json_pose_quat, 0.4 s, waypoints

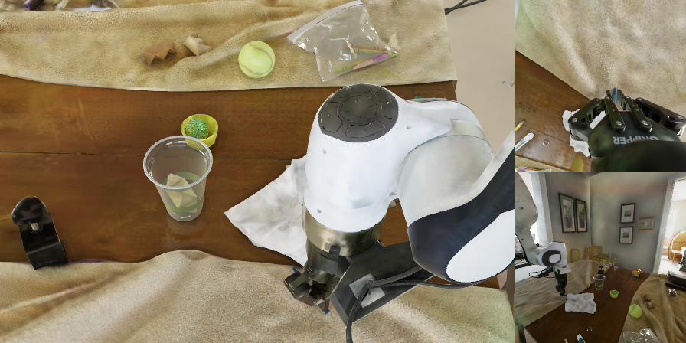R 386 155 35, -1 -1 -100, 66 75 -1, 22. Camera 356 564 785, 19 -60 -78, -95 -30 0
{"arm": {"position": [0.386, 0.155, 0.035], "rotation": [0.003, -0.355, -0.935, 0.005], "gripper": 0.022}}

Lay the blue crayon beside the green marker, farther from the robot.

{"arm": {"position": [0.394, 0.159, 0.017], "rotation": [-0.001, -0.355, -0.935, 0.000]}}
